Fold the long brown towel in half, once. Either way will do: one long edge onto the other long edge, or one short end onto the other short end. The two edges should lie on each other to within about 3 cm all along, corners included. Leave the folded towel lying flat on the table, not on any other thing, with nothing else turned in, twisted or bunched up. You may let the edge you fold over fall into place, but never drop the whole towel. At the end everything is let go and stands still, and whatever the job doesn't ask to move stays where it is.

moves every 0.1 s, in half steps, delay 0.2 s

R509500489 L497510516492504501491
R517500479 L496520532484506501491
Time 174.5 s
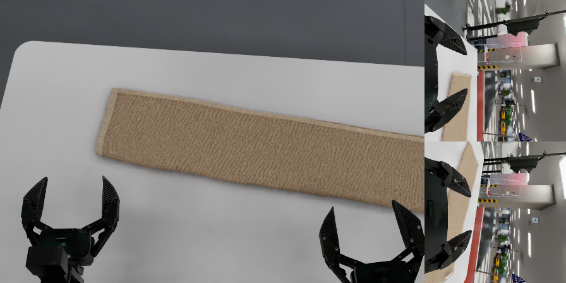C568 R556708312490505599599493510095e560691161 L437716326498510599600502502094e441693177

R531502460e556484462 L490522559476512502474e426504563
R539502447e573476453 L489530575468516500478e404500593
R540504441 L488532585466518506467
R540504443 L492534587466518504477
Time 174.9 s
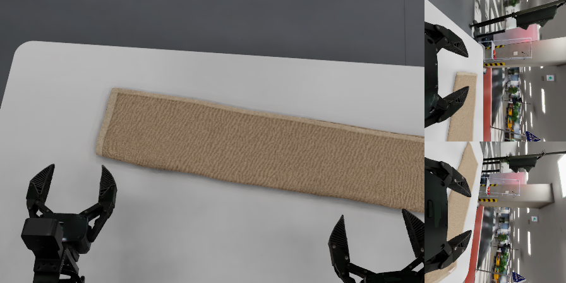C568 R561708307491504599599494510095e564689157 L436723333504525597600501496080e434693184

R533504456e558470464 L491526575470514502485
R524504468e565474478 L488516565476510502494
R505504484 L497512544484508501500
R497504492 L498508532490506501500
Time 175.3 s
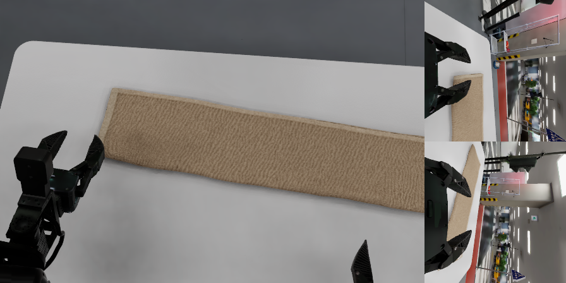C568 R569708298491505599599494509095e574684149 L434731347513548587599501484053e423692205

Re522494501 L501506514
Re522494501 L500502506
hold
hold
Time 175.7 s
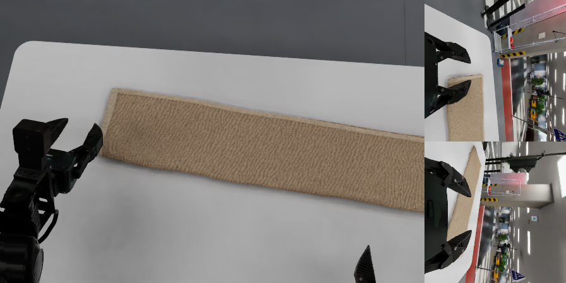C568 R569708296490505599599493510095e580682148 L434732352516553583598500481052e421690214

hold
hold
hold
hold
hold
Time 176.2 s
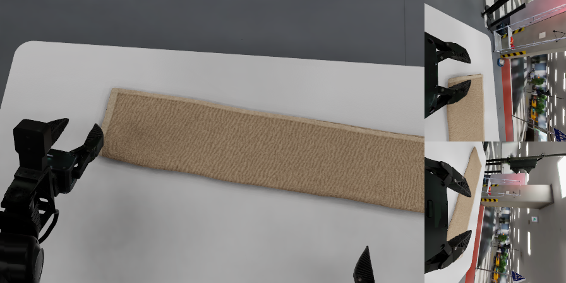C568 R569708296490505599599493510095e581682148 L434732352516553583598500481052e421690214

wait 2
L508508505504498500500
L517518513508498499500
L527536518510498497489
L530546522512498497489
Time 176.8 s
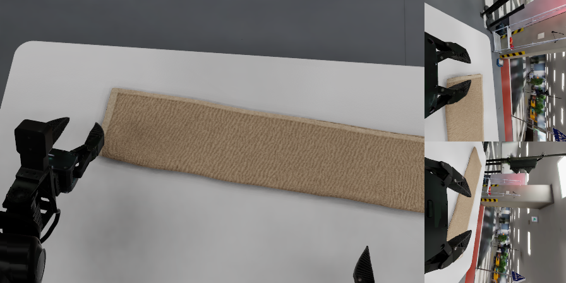C568 R569708296490505599599493510095e581682148 L435733353516551584598500481052e422690214

L527558516514498497490
L521564511514498497495
L510556501506500498500
L506538500e495496512
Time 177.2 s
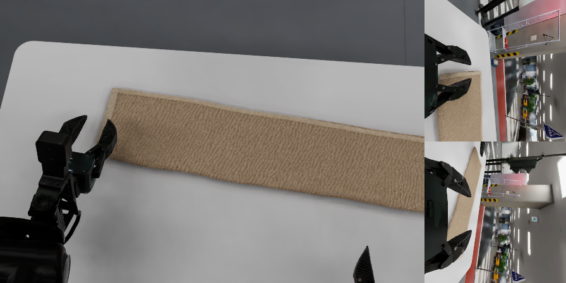C568 R569708296490505599599493510095e581682148 L440743358515541590598501483041e427692216

L498516502e487494509
L498516498
L500512496498500500460
L500510496498498500460
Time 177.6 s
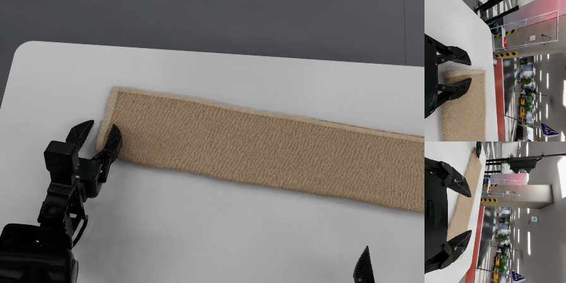C568 R569708296490505599599493510095e581682148 L441747358517540590598500482041e428692217

L498510496498498500467
L500514494496500500485
L502512494496500500491
L502512494498500500491
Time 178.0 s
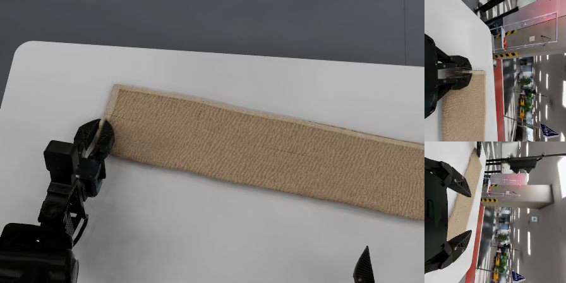C568 R569708296490505599599493510095e581682148 L441747359516539591599500483010e428692217

L502510494498500500491
L502510494
L502508494
L500508496
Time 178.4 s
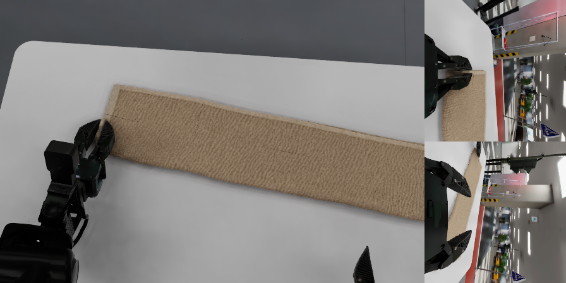C568 R569708296490505599599493510095e581682148 L441747358516540590598500483010e428692217

L500506496
L500506496
L500506496
L500506496
L500506496
L500506496
L500506496
L500506496
L500506496
L500506496
L500492496
L500478496
L492448501
L487418509
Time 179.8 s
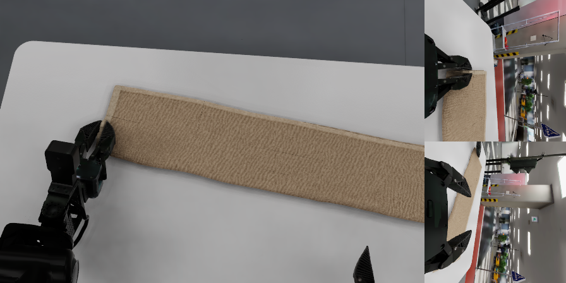C568 R569708296490505599599493510095e581682148 L441747358516541590598500482010e428692217

L473372522506500502491
L466344526508500501491
L456330531510502501491
L454332533510502501491
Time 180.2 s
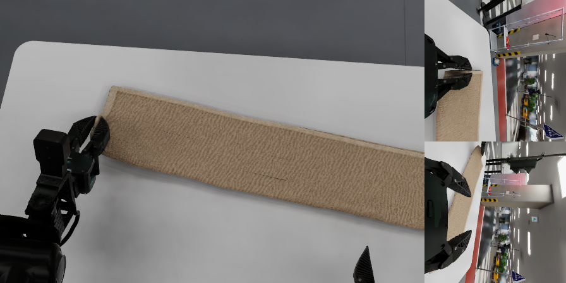C568 R569708296490505599599493510095e581682148 L438731357517544588598499482010e422690216

L448332536510502501491
L450330535510500501491
L450330535510500501491
L454326535510502501491
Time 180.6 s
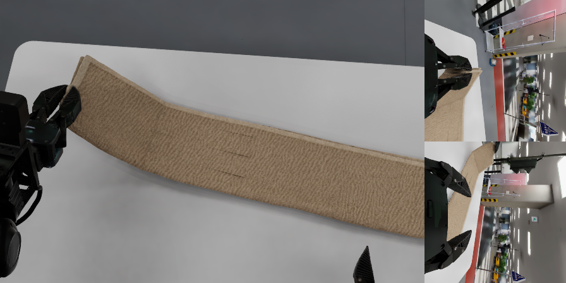C568 R569708296490505599599493510095e581682148 L430706361518545588598499480010e414684222

L460326533510502501491
L468324530510502501491
L501328520510502499491
L529332512510502499491
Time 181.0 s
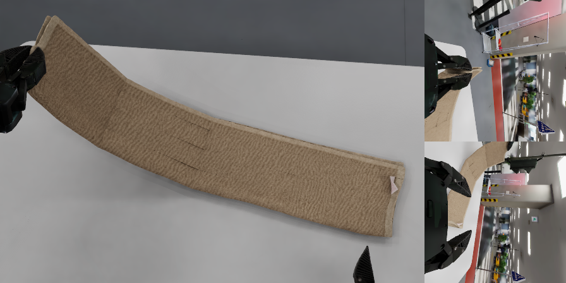C568 R569708296490505599599493510095e581682148 L424683364520544587598499478009e409677232

L578364497510504499491
L611394485510504501491e556490560
L637424475508504499491e574504553
L633432475508502499491
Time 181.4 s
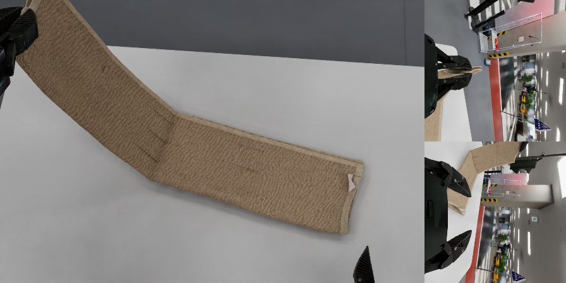C568 R569708296490505599599493510095e581682148 L432660364520544587597499477009e412669245

L635444475508502499491
L629456475508498499491
L637476473506500506491
L638484471507502510491e572506521
